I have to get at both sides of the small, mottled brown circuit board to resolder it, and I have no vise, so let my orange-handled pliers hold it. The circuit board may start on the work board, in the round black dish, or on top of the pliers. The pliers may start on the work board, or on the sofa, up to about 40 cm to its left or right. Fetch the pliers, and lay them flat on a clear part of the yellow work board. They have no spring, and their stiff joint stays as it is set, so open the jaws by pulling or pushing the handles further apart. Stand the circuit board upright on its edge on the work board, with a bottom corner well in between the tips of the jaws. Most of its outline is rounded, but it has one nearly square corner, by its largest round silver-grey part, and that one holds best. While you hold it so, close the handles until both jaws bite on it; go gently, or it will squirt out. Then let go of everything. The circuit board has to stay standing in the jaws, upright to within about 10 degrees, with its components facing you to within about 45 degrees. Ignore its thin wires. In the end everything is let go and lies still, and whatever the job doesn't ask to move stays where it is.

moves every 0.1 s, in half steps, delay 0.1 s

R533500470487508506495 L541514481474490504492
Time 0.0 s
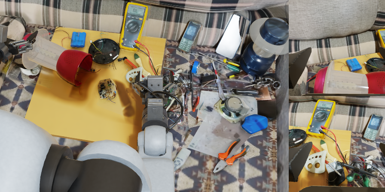C560 R511748419504525597600500496099e503705256 L408714437534526590594502465099e361711286

R565498438474516515495 L581530462449480509492
R585486425472520515493 L618508456452480504485e331456739
R583480427472520513495e525474453 L606520456449482513489e342444792
R583484427472522513493e528476463 L600544443452480514485e426460746
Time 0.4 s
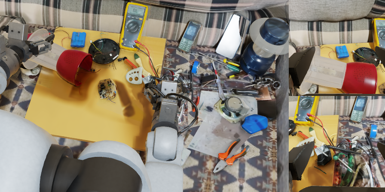C560 R525750404512547588598509482092e504702249 L425714433525546585597492476084e360711301

R583482427474522513495 L614576418452482514490e508480679
R581488428474522513492 L612600420461484511485e542492619
R583490427473524511495 L611598439478486502490e558502567
R577502424473526511492e556470481 L592594470484488499488
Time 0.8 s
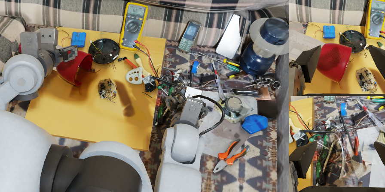C560 R541749389519565573593512465084e510697244 L447728421516564576599489489068e361709324

R570516421473526511495e607444474 L566594493482484499493
R569530417470524505494 L560600496470480501492e594504531
R561536419471524507500 L550608496461478507495e601492546
R561536417473526507500e564458493 L533608505454474514500
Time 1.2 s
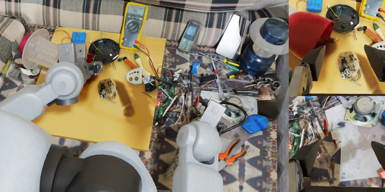C560 R553754372526580555583511445077e522690241 L460747419506578563599488504059e378709332

R571536415472528505500e556462497 L521618503444470519500
R567538416472528505500 L503576504464480514500e538454595
R569536417472528503500 L479522522492492512500
R543522452484518503500e521488507 L492508499
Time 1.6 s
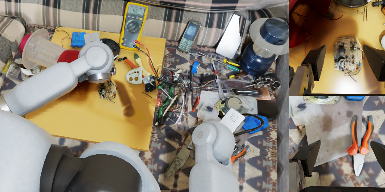C560 R566762354531589532569501428077e530685241 L463762420493591542598499519058e391704344

R518506487496506499500e517488503
hold
R498502498
hold
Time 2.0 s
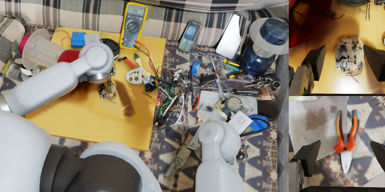C560 R569762352532590529567500426077e532684241 L462762420493591542598499519058e391704344

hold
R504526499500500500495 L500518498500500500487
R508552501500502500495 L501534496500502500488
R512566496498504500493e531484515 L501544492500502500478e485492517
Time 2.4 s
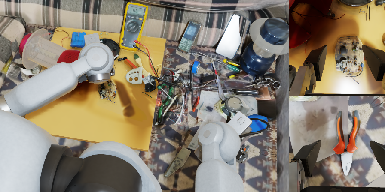C560 R570767353533590530567500426073e534684242 L463765420493591542598499518048e390704345

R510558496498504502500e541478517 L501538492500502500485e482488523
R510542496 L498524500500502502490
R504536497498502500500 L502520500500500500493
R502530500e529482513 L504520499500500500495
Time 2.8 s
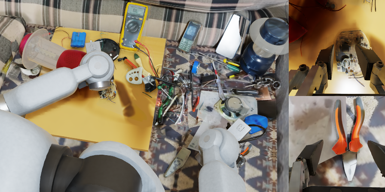C560 R571776353533590528566500425069e538681245 L462771419493591542598499518033e388702347

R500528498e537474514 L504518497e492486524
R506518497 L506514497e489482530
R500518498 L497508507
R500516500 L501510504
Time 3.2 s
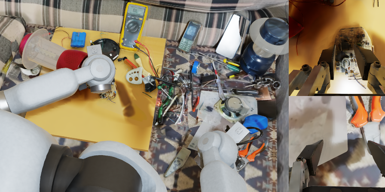C560 R571780353533590528566499424069e542679247 L463774418493591542598499517030e387701350

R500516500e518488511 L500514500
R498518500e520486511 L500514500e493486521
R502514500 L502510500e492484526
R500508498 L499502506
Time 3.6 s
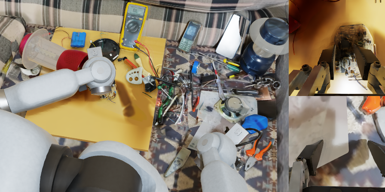C560 R571783353533590528565500424069e544678248 L463776418493591541598499517030e386700352

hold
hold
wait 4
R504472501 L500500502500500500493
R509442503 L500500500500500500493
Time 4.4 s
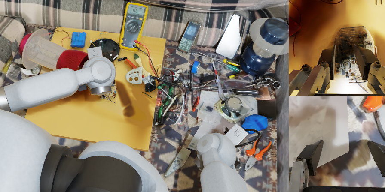C560 R571782352533590528565500424069e545677248 L463776418493591542598499517028e386699354

R537446512504494497500 L500500500500500500486
R557468515506490497500 L502500500500500500486e493486521
R574490504501490496500e547446512 L502500500500500500487e492482526
R577498501501488496500e548444518 L495498507502500502490
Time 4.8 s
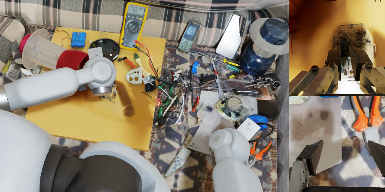C560 R581774355532589532569501428069e550670248 L463776418494591542599499517013e385698355

R561502500499490496500 L496502501500500500492
R550512496499494496500 L497502496498500500495
R541516501500494498500 L498500498500500500495e492480526
R540514499500496498500e517482517 Le492478528
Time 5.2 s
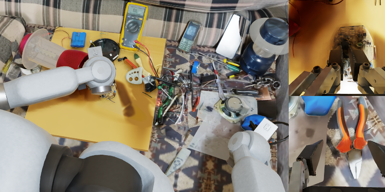C560 R592775356532588536574500432069e556664251 L463776418493591541598499518012e385696357

R524518498e513488516
R510524496
R499528494
R497522496 Le496480523
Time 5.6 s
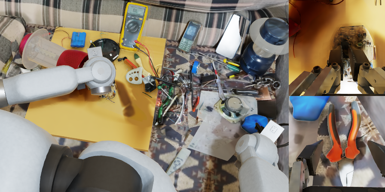C560 R595778356532588536574500433069e557664253 L463776418493591542599499517012e384694359

R498516498 Le496478527
R498514500
R498516500e503500508
R498518498e503500508
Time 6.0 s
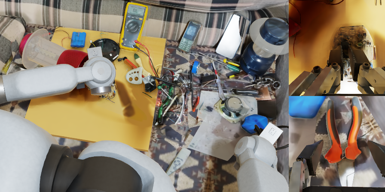C560 R595781356532588536574500433069e556665254 L463776418493590542599499517012e384692362

R498514498 Le497480521
R500508498 Le497482521
R496504501
R496504501
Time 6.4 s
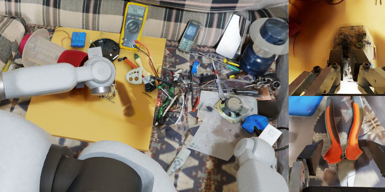C560 R595782356533588536574500433069e557665255 L463776418493590542599499517012e383691364

R496504501
R498502498
hold
hold
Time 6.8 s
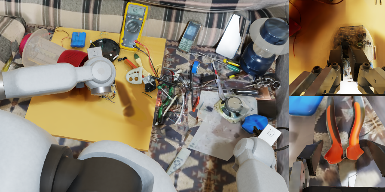C560 R595783356532588536574500433069e557666255 L463776418493591542599499517012e383690364

hold
hold
R500500500500500500493 L506484501500508500490
R500500500500500500493 L511466502500518500490
R500500500500500500486 L519464505500544500490
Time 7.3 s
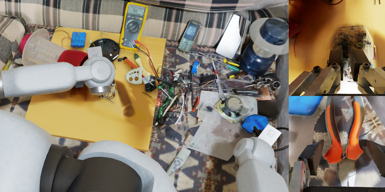C560 R595783356532588536574500433064e557666255 L463773418495591542599500512012e380688366

R500500500500500500486 L523474506500564498490
R500500500500500500486 L519486505500572500490
R500500500500500500486 L521488505500572500490
R500500500500500500486 L523492502500572500490
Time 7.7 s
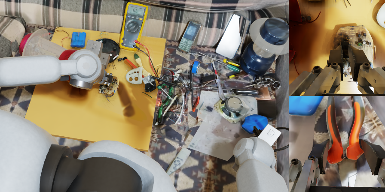C560 R595783356532588536574500433050e557666255 L468770419517591538593499463012e372681372

R500502500500500500486 L517494505502572500490
R500502500500500500493 L511496506502572502490e480416550
R500500500500500500493e507492503 L507498505500572502490e497404553
R500500500500500500493e507490503 L504498513503572504490
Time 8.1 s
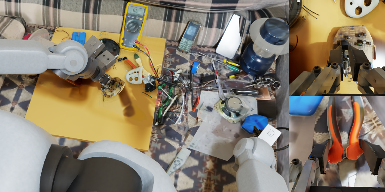C560 R595783356532588536574500433050e557665255 L473769419537590522555498416012e368665381

R498502498 L498504514503570504490
R500502500 L500508510502570502490
R500502500 L502506512502570502490e553440526
L498514514503570504490e564460518
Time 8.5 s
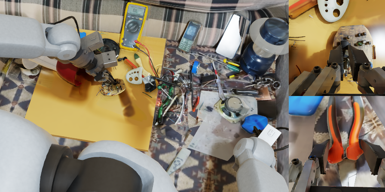C560 R595783356533588536574500433050e557665256 L474771418543590500504498400012e375654386

L499516516502570502490
L495524517502542502490
L493526521505516503490
L497522509
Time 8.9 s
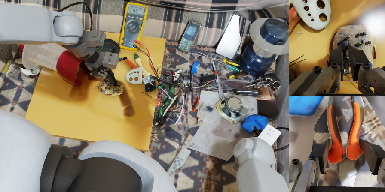C560 R595783356533588536574500433050e557665256 L473774420541591490478499402012e382652387

L502516500e499528492
L500508502e493522493
hold
hold
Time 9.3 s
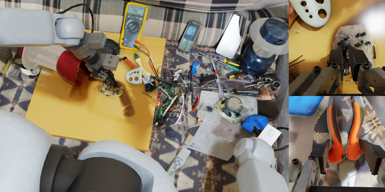C560 R595783356533588536574500433050e557665256 L474776420541591490477500403012e383655386

hold
R500500500 L502500500500498500517
R500498502 L500500500500498500517
R502498502 L502500500500500500514
R503496504 L502500500500500500505
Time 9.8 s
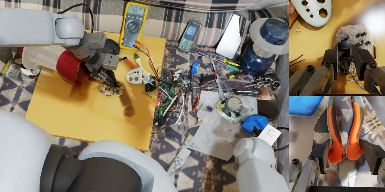C560 R595783356532588536574500433050e557665256 L473776420541591490478499403027e382654386

R503496504 L504474499
R503496504 L506450497e472484505
R503496504 L497436482500496498500e442480506
R503496504 L487440460499490496500
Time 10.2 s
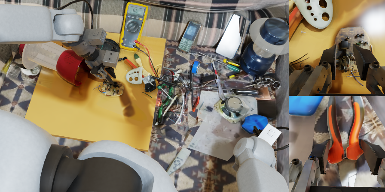C560 R595783356532588535574500433050e557665256 L472768419541591492481500402027e376652387

R502498502 L488456455499492496500
L487458447499494496494
L477456447500490498494
L471460450500490498495
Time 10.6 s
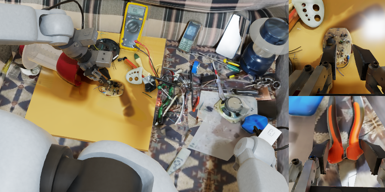C560 R595783356532588535574500433050e558664256 L467761412542591495488500401023e364649386

R502494502 L469464450499492496493
R500490502 L455470451499490496494
R500490502 L450474456500488498500e437470484
R496482501 L454476453499490496493e440466484
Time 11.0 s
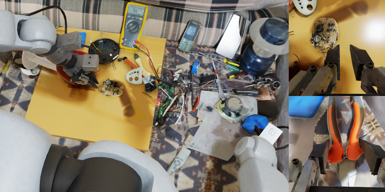C560 R595781357532588536574500433050e558663256 L459755404544590499497500400017e349646383

R494476499e512474496 L448476456499490496494
R494472501 L440482459500488498500
R492470501 L443486463500490498500
R490470500 L439490464499490496500e442472469
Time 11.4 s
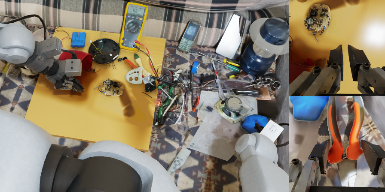C560 R594776356532588535574500433050e560659255 L447751397546589503505501400012e337641377

R490468502 L438494470499490496500e446470470
R490466504 L437496474500492498500
R490466502 L436498478500492498500
R490468502 L438502482500490498500
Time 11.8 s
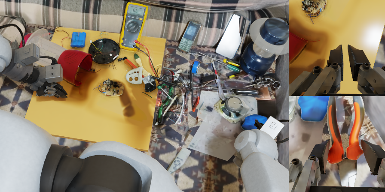C560 R592770356532588535574500433050e562654254 L434751392547588506513500401012e326638371

R494478501 L462500488500494498500
R496492501 L472500489500496498495
L470500491500496498495e481484483
L466502491e481482483
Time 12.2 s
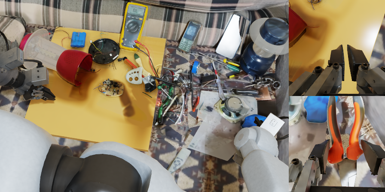C560 R592768356532588536574500433050e563651254 L426751390548587508517499401006e319636365

L475500494500496500500
L481500495
L485500494
L485500494500498498500
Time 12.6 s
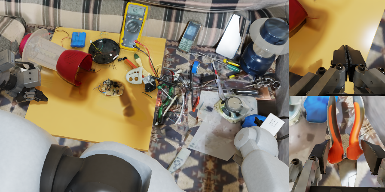C560 R592767356532588535574500433050e563651254 L421752390548587509519499402004e316634361

L485498496
L485500494
L489500496500498500500
L493498497
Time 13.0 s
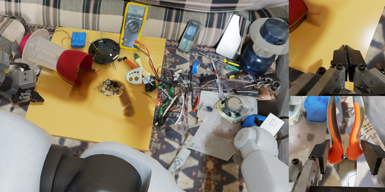C560 R592768356532588536574500433050e563651254 L419752389549587509520499402004e314634360

hold
Le503492506
Le503492506
hold
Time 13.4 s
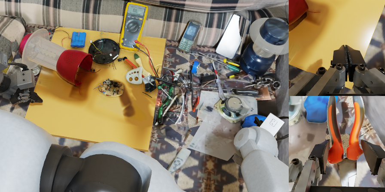C560 R592768356532588536574500433050e563651254 L418752389549587510521499402004e314633359

hold
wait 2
R470490505500482500490
R439480510500466500490
R419476514500460500490
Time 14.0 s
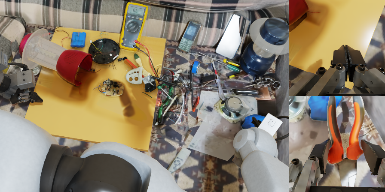C560 R586766357528588539581500442050e564647254 L419751389549587510521499402004e314633359

R417476514500460500490
R409480513500456502490
R405482516498452500490
R397486517498450500490e509474519
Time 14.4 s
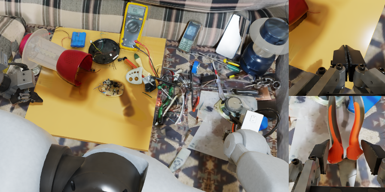C560 R569761361515587546595499470050e567638257 L419751389549587510521499402004e314633359

R390488519498446502490e507490515
R388490519498446502490
R392490520500448500490
R388492523500448502490
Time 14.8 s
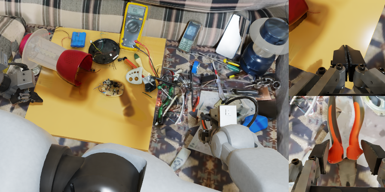C560 R545759367495588548599499513050e568639260 L419751389549587510521499402004e314633359

R386494523498448502490
R389494529500448502490
R390496531500448502490
R391498528500448502490
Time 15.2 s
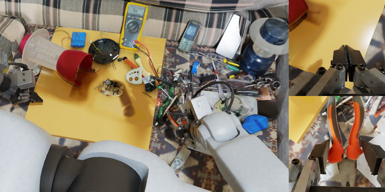C560 R525758371479588543589499546050e566648263 L419751389549587510521499402004e314633359

R394498530500448502490e493556554
R394500532498448502490e491556568
R394502532498448500490
R395506536500448500490
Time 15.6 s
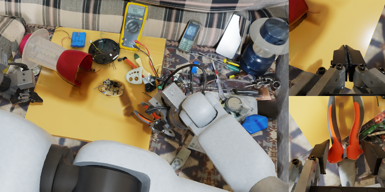C560 R503758378464588532565499576050e564661275 L419751389549587510521499402004e314633359

R396508536500448502490
R397508538498448502490
R399510539498448500490
R401512541500448500490
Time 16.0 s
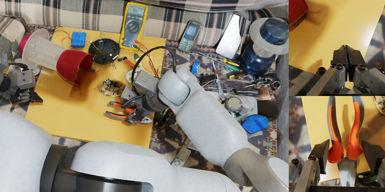C560 R479760386454588514527500596050e556672297 L419751389549587510521499402004e314633359

R405516538500448500490
R413522535498452500490
R417528536498454498490
R429536534498458498490
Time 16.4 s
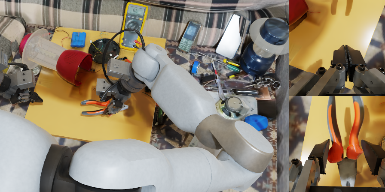C560 R462763392452587499496499600050e545678316 L419751389549587510521499402004e314633359

R437540533498462498490
R461550523498480498490
R478556516
R496550503
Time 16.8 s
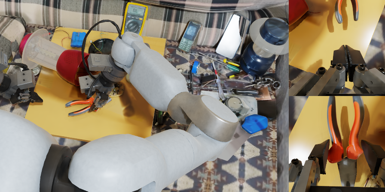C560 R452772397453588491479499598050e534681329 L419751389549587510521499402004e314633359

R499536496
R502516498
R500506498
hold
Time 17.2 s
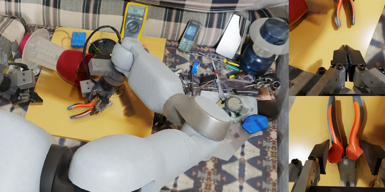C560 R452776397453588490479500598050e531682330 L419751389549587510521499402004e314633359

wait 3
R500504498
R500508500
R500510500
R500510498
R500512498
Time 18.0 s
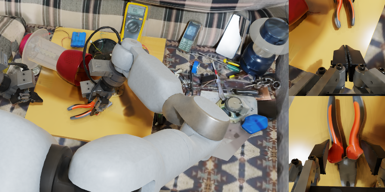C560 R452778397453588490479500598050e531682330 L419751389549587510521499402004e314633359

R500512498
R500510498
R500500500
hold
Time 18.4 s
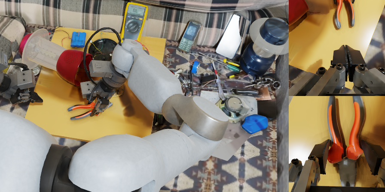C560 R452778397453587490479500598050e531683330 L419751389549587510521499402004e314633359

hold
hold
R500502500500500500514
R500502500500500500511
R500500500500500500508
